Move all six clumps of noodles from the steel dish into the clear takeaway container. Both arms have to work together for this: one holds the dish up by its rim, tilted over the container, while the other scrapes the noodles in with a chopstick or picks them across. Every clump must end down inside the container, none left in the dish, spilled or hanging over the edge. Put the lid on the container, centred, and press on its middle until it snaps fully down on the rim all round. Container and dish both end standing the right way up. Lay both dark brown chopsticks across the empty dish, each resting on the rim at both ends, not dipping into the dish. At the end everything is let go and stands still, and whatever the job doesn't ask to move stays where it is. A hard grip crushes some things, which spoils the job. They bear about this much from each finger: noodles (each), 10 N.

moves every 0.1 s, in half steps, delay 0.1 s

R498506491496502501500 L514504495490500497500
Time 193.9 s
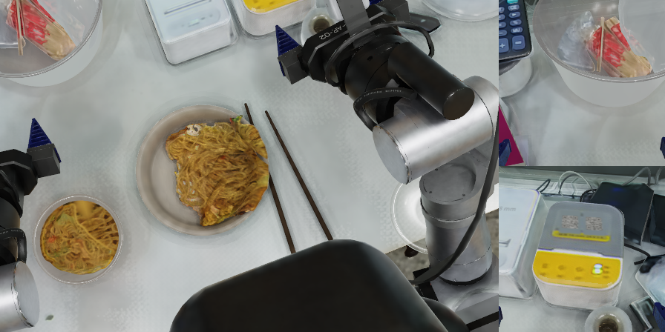C579 R524722345459556572587501549104e570720251 L422726307483557580598500521104e448721203

R496512482489504503500 L527508491480502497500
R493518471482504505500e523496515 L542506491472504497500e448484546
R493520465478506506500e532494519 L547510486468504495500e439476556
R494524461478506504500 L551510487466506497500
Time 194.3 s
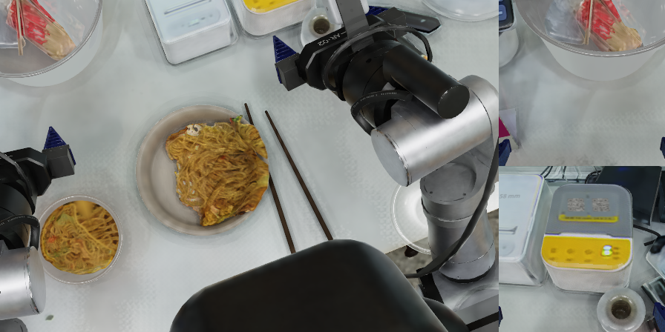C579 R523725341460562567589509545104e571720252 L428728304486571569598500520104e441718210

R488522461478506506500 L554512486464504494500
R488524459475506508500e515496514 L553510488465502492500e328384553
R490522462475506508500e528492518 L544518477459504497500e358370563
R496526462476506504500 L544516483463500498500
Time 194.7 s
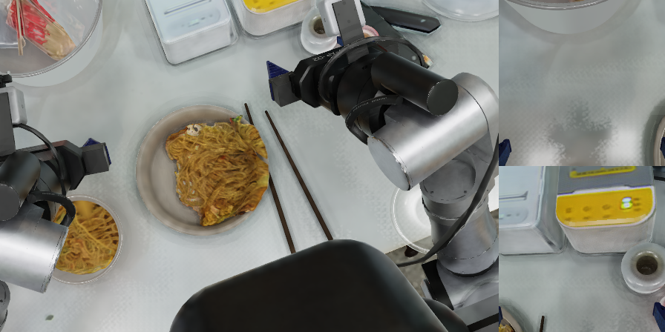C579 R521730333459571557590521538104e573719254 L440731301493587549598498518104e421704222

R492526461476506506500 L551514489466494497500
R490526460476506506500e514496508 L555514490469486494500e496430576
R493526463476508506500e526494511 L549512495472480495500
R494528461476506506500 L548514499477476494500
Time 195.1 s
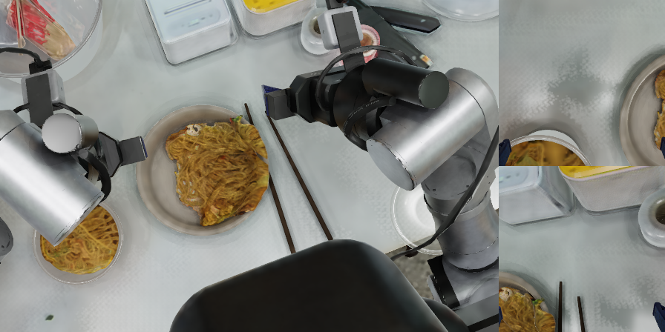C579 R519735324458579546591531529104e575719256 L451734298495597525596498527104e415688237

R493528459476506506500 L550514499481470493500
R495528459474508505500e518496503 L543514501487468494500
R495526459474508505500e528494505 L541512503489468495500
R496528462476506506485 L538512504491466495500e522486527
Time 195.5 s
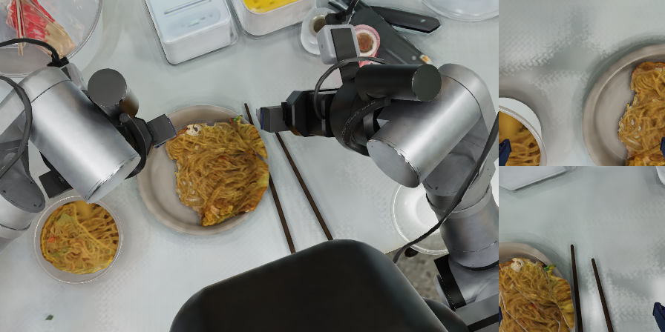C579 R518740316456584533590540517104e577718256 L461737298496599512588498548104e421684247

R491530456476506506485 L536510506495464496500e518484524
R491532456474508505477e519498493 L533510507495466496500
R487530455473508507484e530494498 L536510506495466496500
R497520474485504502492 L522506504496480499500
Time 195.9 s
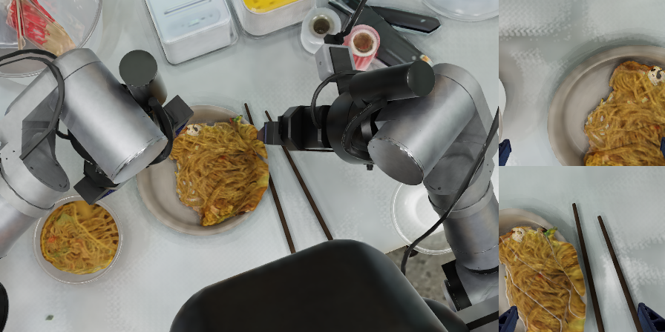C579 R515746307453586520588547505079e580718255 L469739299497600507571498570104e425683251

R494518476489502501485 L520504503497480497500e502478515
R491520473487504503486e525494499 L526506505497472497500e504472518
R492516477489504503492e535488508 L515506506498482499500
R498514483492502500480 L518506503498484499500
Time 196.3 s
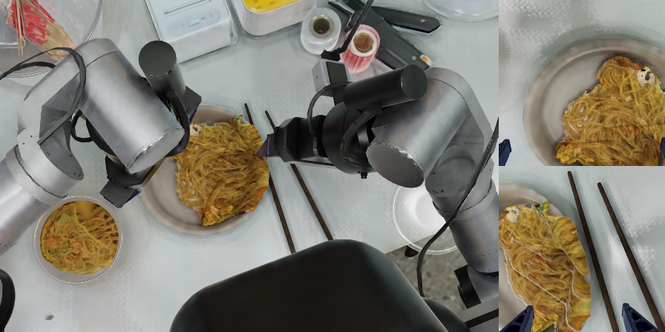C579 R514749302452587513587549498061e583717254 L474741300498600504558498581104e428680254

R495514482491502502481 L520506503496478499500
R493512481491502502490e525490507 L520506503496482499500e503474513
R495510486494502500500e535484516 L512504503498486499500e494464513
R499510489496500499484 L503502505500490500500
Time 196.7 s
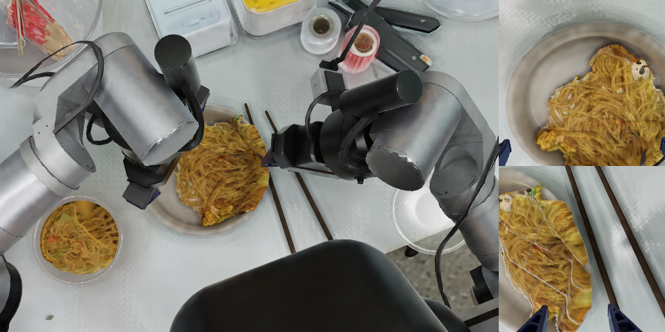C579 R513751299451587509587550494042e588716255 L478742300499600501547499588104e430679256

R497508489496500501484 L506502502498490499500
R495508488495500503492e520490510 L508502500498490499500
R495508488493502502500e525486513 L512502501498492499500e497474510
R501508490 L510502501498492499500e495468509
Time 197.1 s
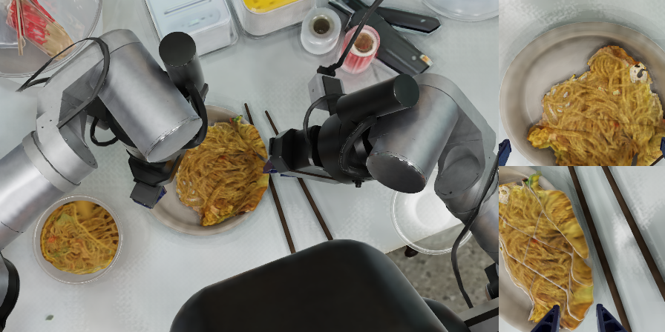C579 R512753297450586507586550492027e591714256 L480742300500600500540500592104e430677258

R497504495 L497500503
hold
hold
hold
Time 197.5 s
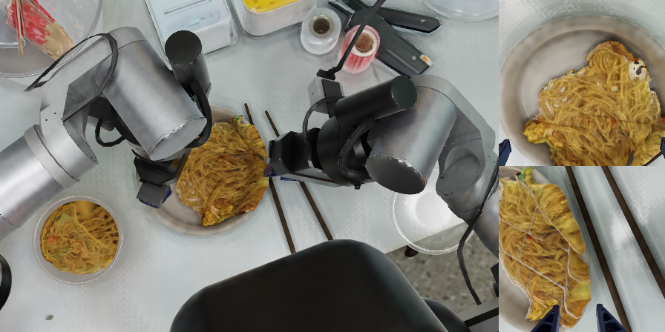C579 R512753296450586506586550491027e592713257 L481742301500600500538500593104e430673259

R494520500498500499494 L502510501507500496482
R486540505498500499494 L506520500514500494482
R483544502500500500492 L510530492519500493468
R481540501500500500495 L514532494521502491476
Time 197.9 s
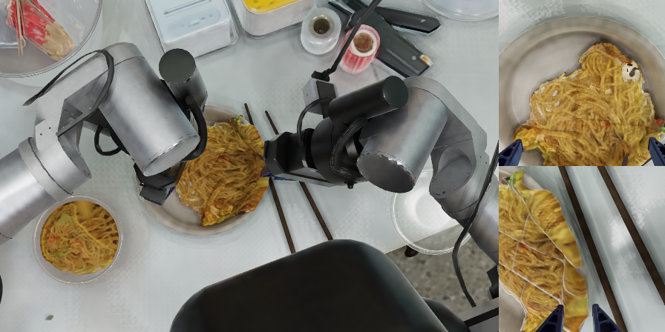C579 R510758297450586506586550491020e591714256 L481745301503600507537492593082e427675256

R484532498498500499493 L513532491519504491464
R487526501 L513532491519502491475
R492514500500498500486 L513534491521500491466
R496504499500498500488 L513534489519502491477
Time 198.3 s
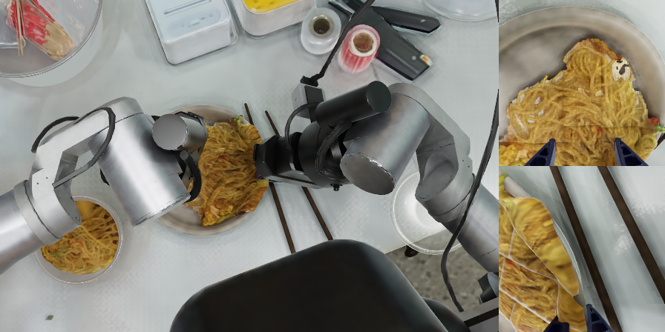C579 R507764297450587505586550491010e589715255 L484751301509597523537475590036e421681249

R498500499500500500493 L513534491514502494476
R500500500500500500493 L508530494509500496486
R500500500500500500493 L508526494507502496495
L504518495
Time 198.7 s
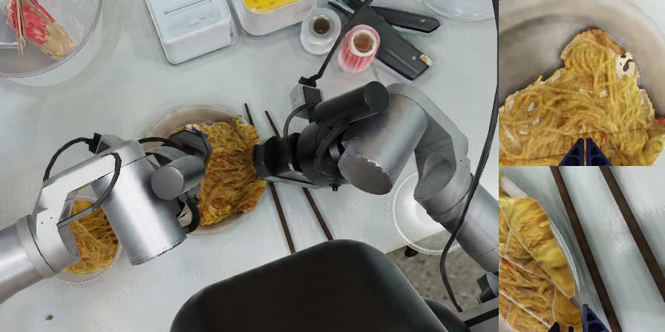C579 R506765297450587505586550491008e589715255 L486758300514593533536464586004e419686243

L501514496501500498496
L500512500
L499514498
L501514498
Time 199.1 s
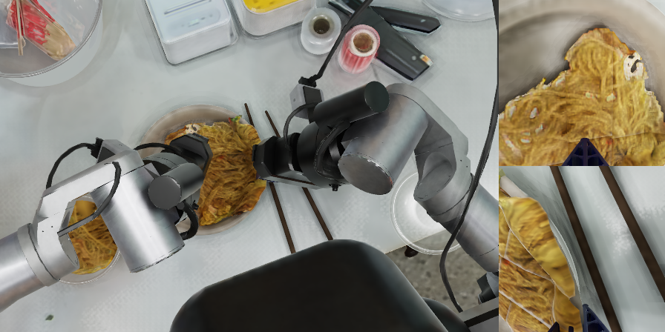C579 R506765297450587505586550491008e589715255 L486760300515593534536463586000e418688241

L502514499
L502514499
L502508499
L502502499
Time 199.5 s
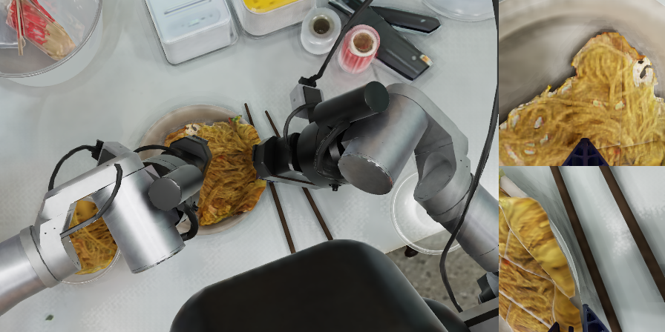C579 R506765297450587505586550491008e589715255 L485763300515593534536463586000e418689241

L504500499
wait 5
L496502499500500500508
L492504498
L493506496
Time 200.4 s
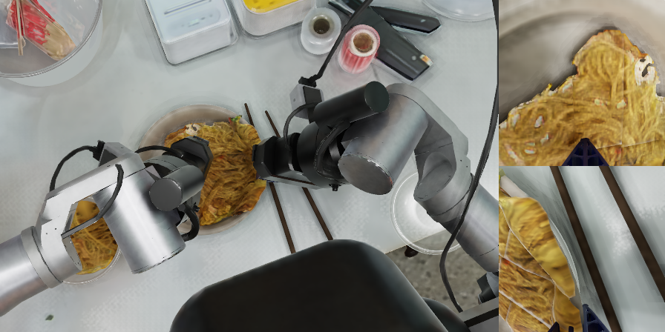C579 R506765297450587505586550491008e589715255 L486763300515593534536463586000e418689241

L494504492
L494502490
L492504492
L495506496
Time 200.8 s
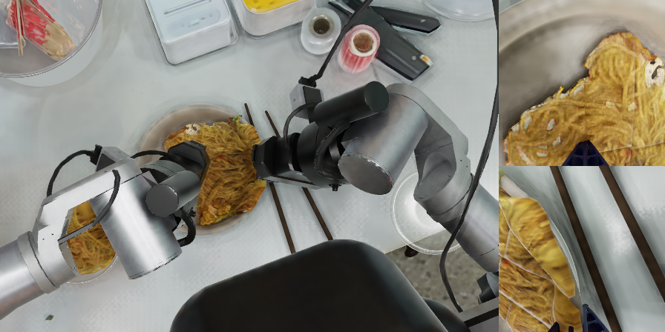C579 R506765297450587505586550491008e589715255 L485764298515593534536463585000e418689239

L495506495
L492504490
L492504490
L493504488
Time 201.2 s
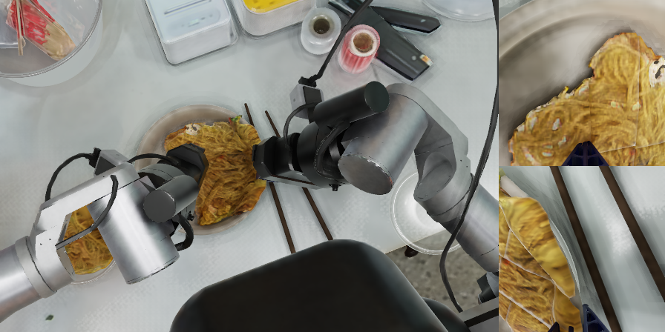C579 R506765297450587505586550491008e589715255 L484764298515592535536462585000e417690238

L494504486
L492504490
L493504494
L495504496
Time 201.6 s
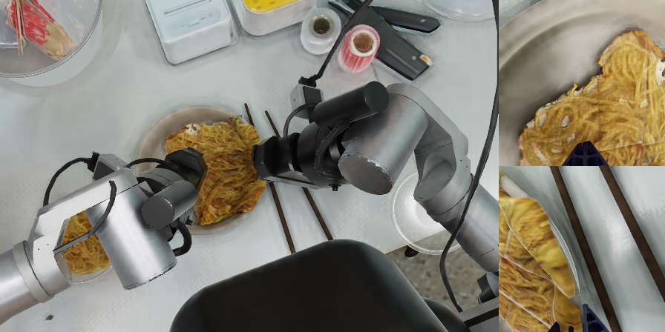C579 R506765297450587505586550491008e589715255 L484764296515592535536462585000e416690238

L495504496
L500500500
hold
hold
hold
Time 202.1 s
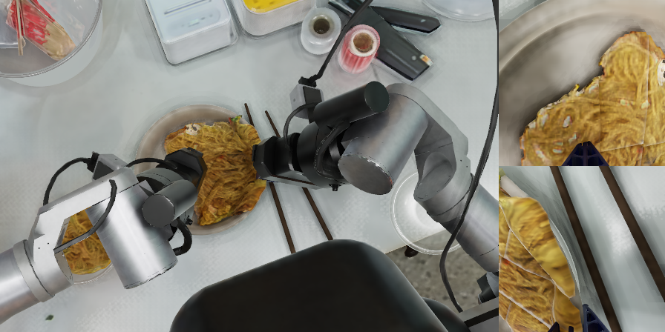C579 R506765297450587505586550491008e589715255 L484764296515593534536462585000e416689238

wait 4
L502492507502502499500
L505484512
L504486516
L504494518
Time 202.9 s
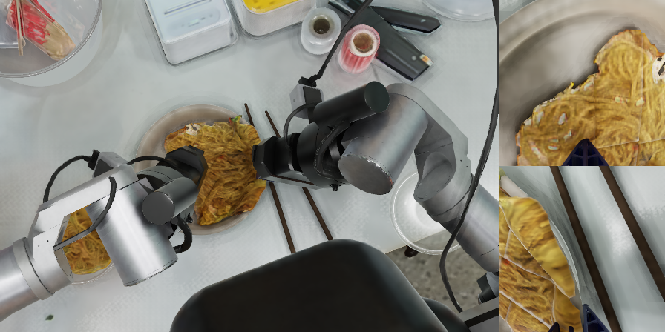C579 R506765297450587505586550491008e589715255 L484763297515593534536462585000e416689238

L506500514
L508498515
L508498515
L507498512
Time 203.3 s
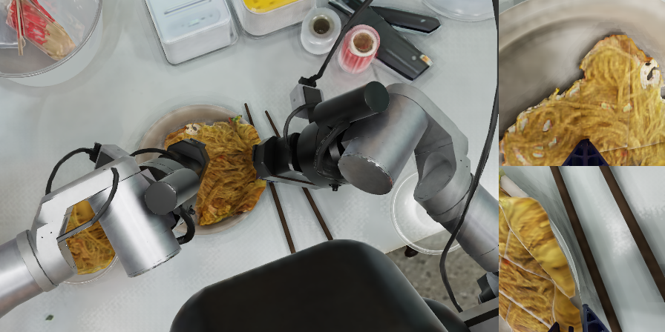C579 R506765297450587505586550491008e589715255 L485763299515593534536462585000e418689240

L504498507
L503496505
L503496505
L503496505
L503496503
L501496502
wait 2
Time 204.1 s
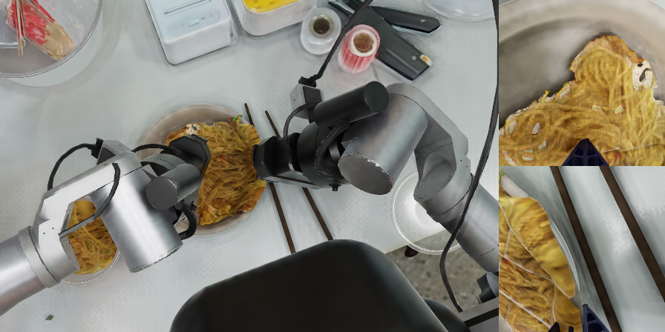C579 R506765297450587505586550491008e589715255 L485763301516592535536462585000e418689240

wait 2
L499500498
L497504495
L496506493
L495508488
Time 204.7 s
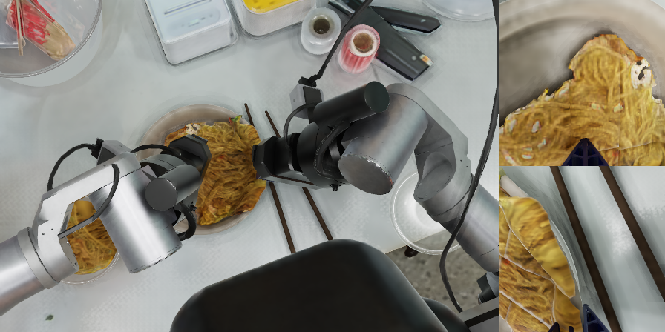C579 R506765297450587505586550491008e589715255 L485763300516592535537461585000e418689240

L495510488
L495512488
L496510493
L496506493
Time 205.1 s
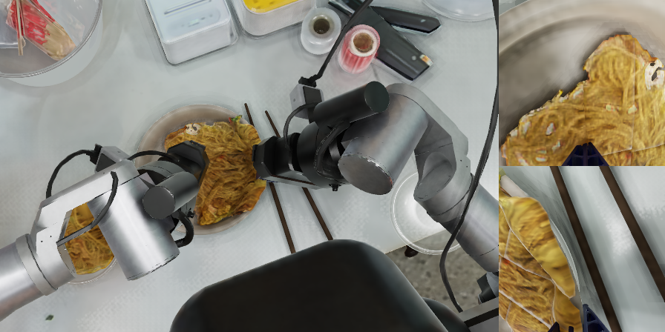C579 R506765297450587505586550491008e589715255 L485765299516592535537461585000e417690239

L493506488
L493506488
L494508486
L494508484
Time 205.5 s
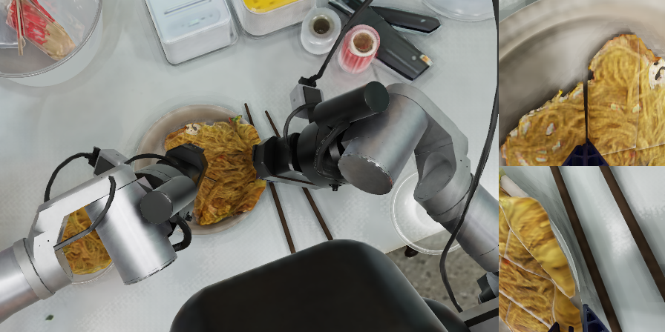C579 R506765297450587505586550491008e589715255 L484765298516592536537461584000e416690238

L494508486
L494508490
L496508493
L496506493
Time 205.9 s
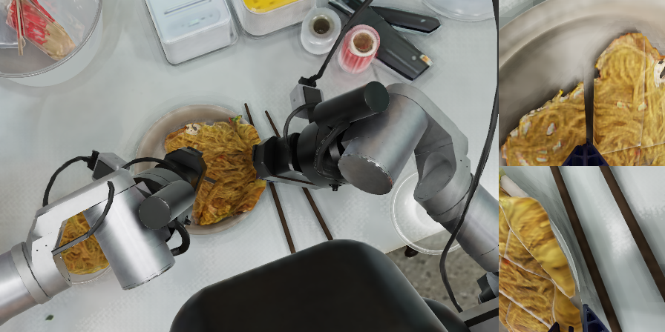C579 R506765297450587505586550491008e589715255 L484765297516592536536460584000e416690237

L496506493
L500500500500500500500
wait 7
L500478500
L500458500
R498478501501496502493 L498424506499496498500
R493456502501494504493 L497404503497492497500
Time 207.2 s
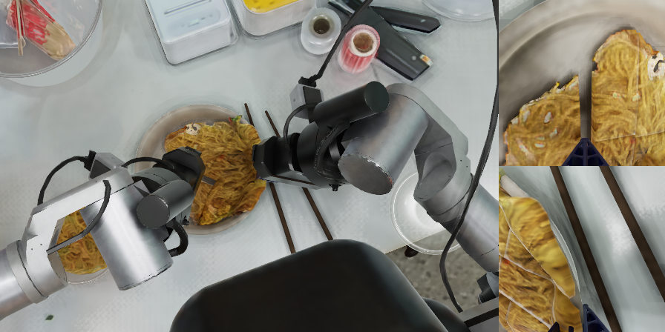C579 R506764297450587505586550491008e589715256 L483759296516593534536462585000e415687238

R489436509503490505494 L496394507497490495500
R487428509503488505494 L495396505495488495500e492472512
R482430514506482502494 L484406504493484494514e494478507
R477436515504474499494e491464587 L485416500490480491507
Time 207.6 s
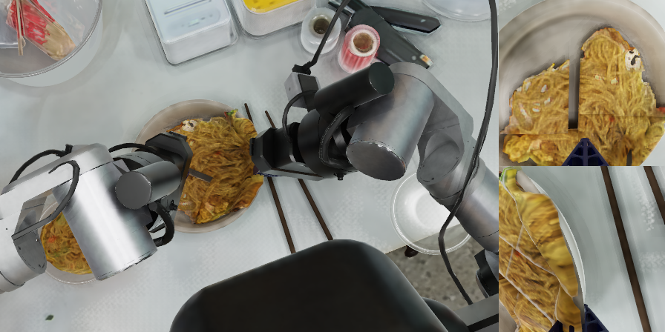C579 R505752297448586501586552499007e588713264 L481740295516594530527467590003e412680241

R471448517504470495494e485452600 L474442497488476491500
R472462519505468491494 L469464498488474491500
R472470513503466490494 L465482492484472489507
R474476514503468490494 L469488494486476490508
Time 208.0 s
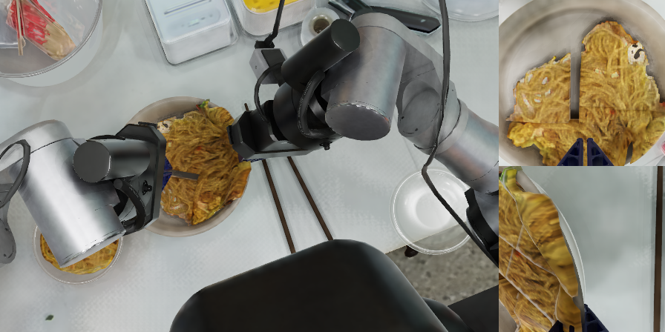C579 R500743300453588491586548519007e583705281 L476730293518596523508476597006e410676240

R481484509502480494494e487452555 L478494498491484494505
R483486508501486496494e498448551 L484496498493486496506
R489490509502484492494 L483496495493486496505
R484488506502484494494 L482496497493488494500
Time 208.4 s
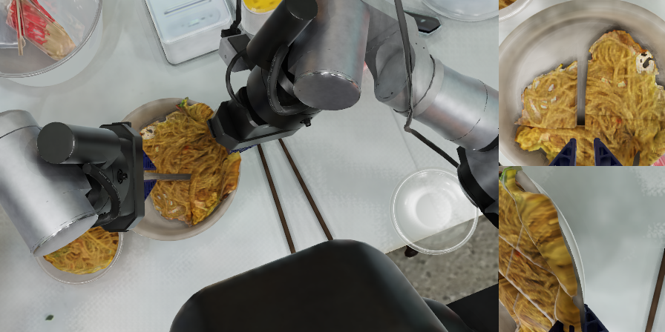C579 R496739301460590485584543533007e578697291 L472729292520596517495483598015e407675237

R488490505501486496494 L486496498495488495500
R493494504501492498494e501462527 L491496502497492497500
R491494502501492498494e505456528 L494496500497494497500
R494494507503490497494 L490496499497492497500
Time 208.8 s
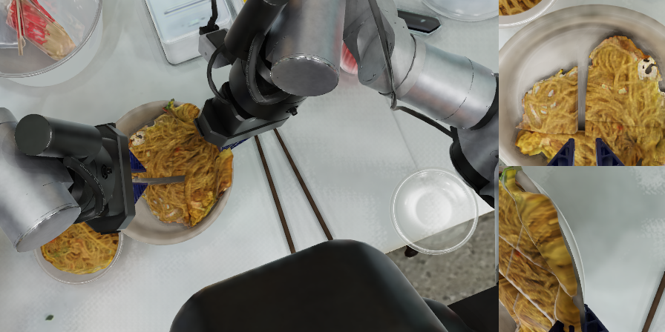C579 R494738302463591482582541540007e575691297 L469729291521597515488488599017e406674235

R489490503501490498494 L488498499497492497500e491486494
R491492504501490496494 L490498499497492497500e493486496
R493494502501494498494e494476515 L493496502
R496496501e503480511 L499496504
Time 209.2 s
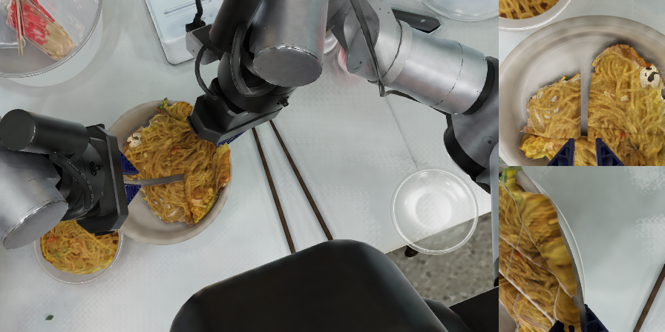C579 R493737303467592481580539546007e572687300 L467729290522597513483491598017e405673234

R501500504 L501496504
L501496502
L501496502
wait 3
L513516491500504500540
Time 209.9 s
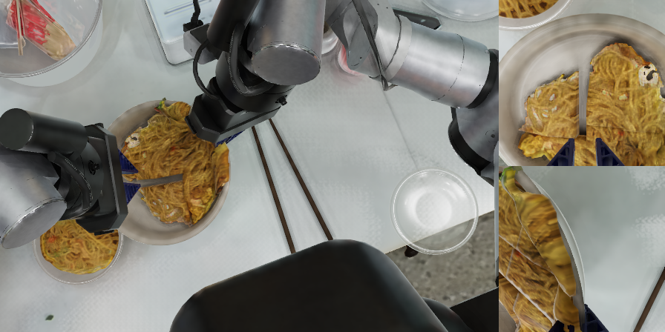C579 R492736303467592481580538546007e573685301 L467728290523597513482491598017e405673234

L524532482500506500540
L533544472498508499525
L532540473498508499506
L527534476498506499500
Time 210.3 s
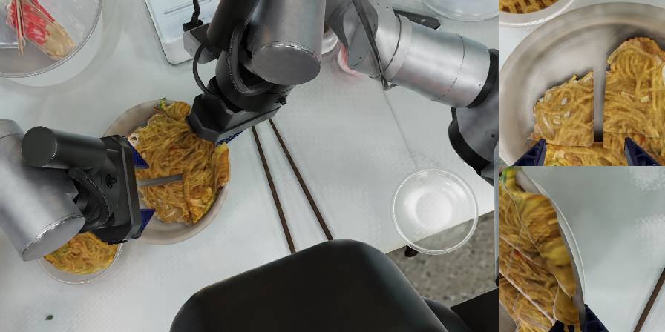C579 R492736303467592481580538546007e573685301 L471734287523597513486490599055e406676234

L519526482
L515524490500504500500
L512522495
L509520496
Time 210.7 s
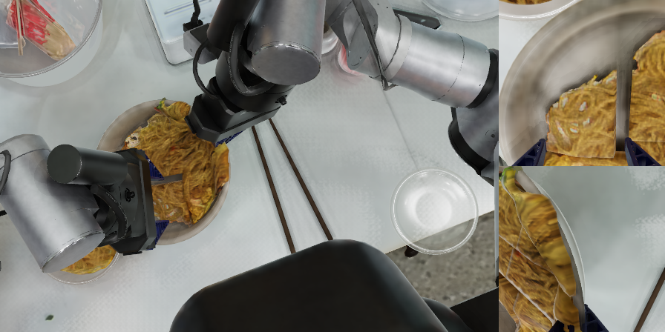C579 R492736303467592481580538546007e573685301 L475739285523597512488490599055e407679233

L507518496
L505512497
L505512497
L504514499
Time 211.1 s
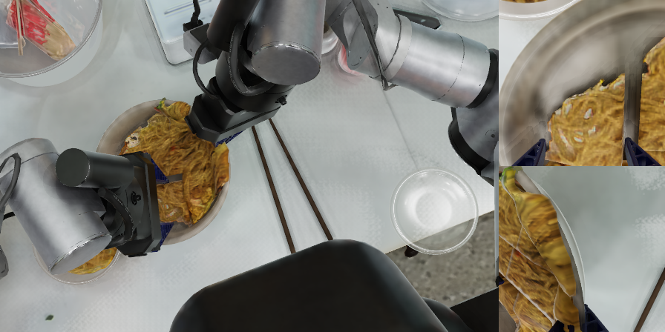C579 R492736303467592481580538546007e573685301 L476742284523597512489490599055e408681233

L504514499
L504512499
L502508499498500499495
L502504499498500499495
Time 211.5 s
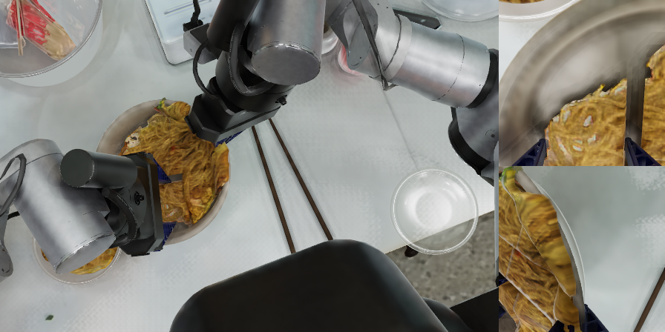C579 R492736303467592481580538546007e573685301 L476744285523597512489490599055e408682233

L502502499500502500495
L503502497500502500495
hold
hold
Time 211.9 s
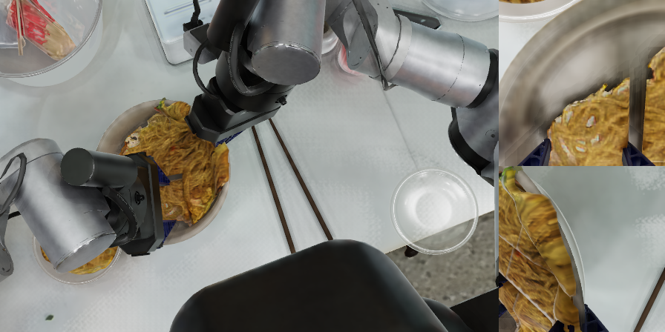C579 R492736303467592481580538546007e573685301 L476744285523597512489491599049e408682233

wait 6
L495478496
L489456495
L468446497501498504500
Re508482508 L455448492498498508500
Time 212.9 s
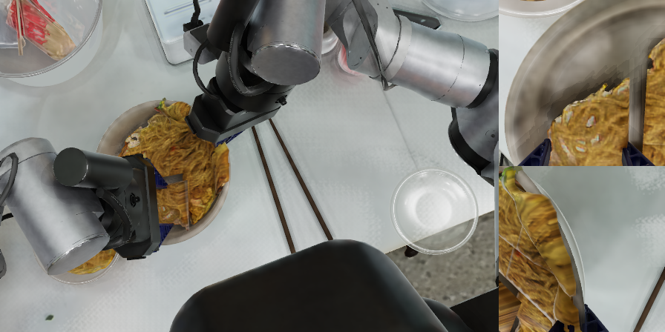C579 R492736303467592481580538546007e573685301 L475739283523597510490492599049e407679233

Re509478511 L441476488497500512500
R504502501 L433500488496500514500
L430512483494500515500
R499494496505500495494 L430514483494498515500
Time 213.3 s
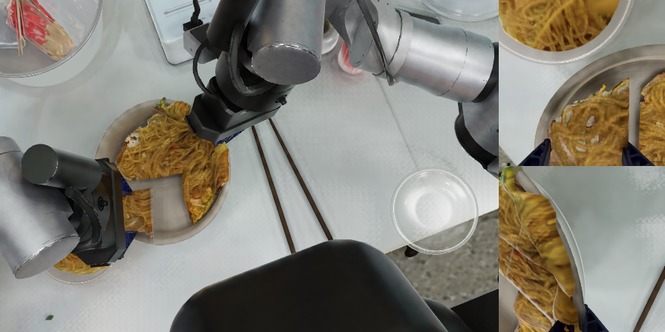C579 R492736303467592481580538546007e573682302 L463736280515599507491494599049e403674230

R496486493509500490494 L430516483492498514500
R492480492511496491494 L430518483492500514500
R491474489516496486494e469450523 L434516484494500515500
R492468485522498479494e455434527 L438514485494498513500
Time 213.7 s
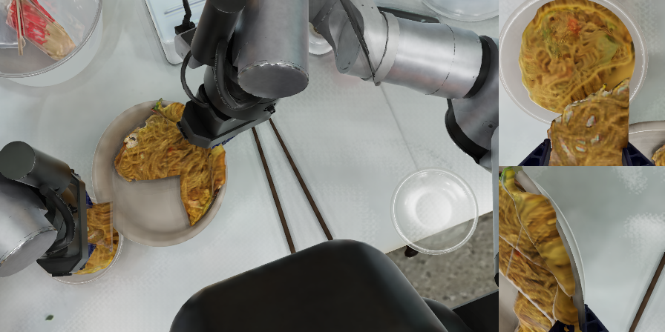C579 R491733302473595487582530548007e569679304 L449739276505600502492499600049e400671226

R492466485522496481494 L463506492498498508500
R493472488519496484494 L485500500
R497486495511498491494 L498498501e497484503
Re494472507 L495498503e498484501
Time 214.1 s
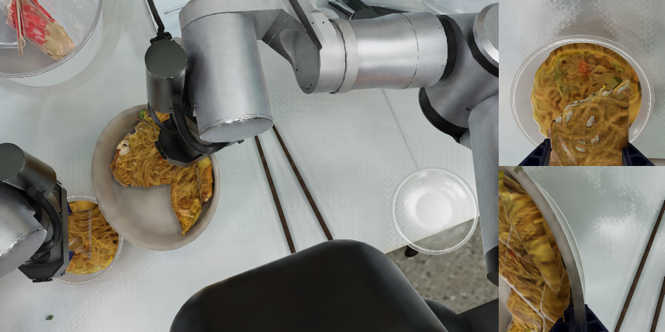C579 R489727299485599500584513552007e560670307 L443741274500600500492500600049e399670224

R504504501e505478505 L495496503
R503502503 L497498503
R507514504492500506494
R511526507486500513494
